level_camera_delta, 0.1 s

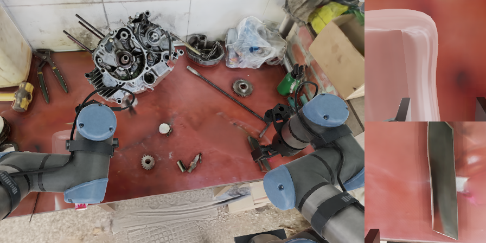R 334 715 251, -1 100 0, 97 0 24, 88. L -223 731 266, -29 94 15, 95 26 19, 53. Camera 795, 7 89 46, 100 -8 0

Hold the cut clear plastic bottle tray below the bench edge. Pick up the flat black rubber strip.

R501511495500499500500 L497512502500501499495
